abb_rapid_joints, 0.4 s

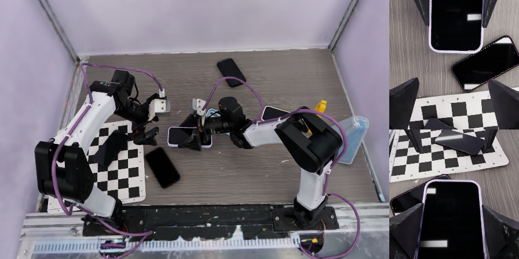R joints 40 106 48 43 -49 -7, 264 80 111, 1 99 -16, 100 -2 -7, 75. L joints -12 87 72 -64 40 74, 267 163 145, -1 -66 -75, -100 -1 1, 89. Camera -202 12 948, 50 3 -86, -2 -100 -4
T_ROB_R: MoveAbsJ [40.0,106.2,48.4,43.4,-48.5,-7.0], vmax, fine, tool0;
T_ROB_R: g_MoveTo 75.0;
T_ROB_L: MoveAbsJ [-11.9,87.0,71.7,-64.4,40.4,73.5], vmax, fine, tool0;
T_ROB_L: g_MoveTo 88.9;

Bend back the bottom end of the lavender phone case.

T_ROB_R: MoveAbsJ [40.2,106.1,48.5,46.6,-48.9,-7.4], vmax, fine, tool0;
T_ROB_R: g_MoveTo 60.2;
T_ROB_L: g_MoveTo 89.2;
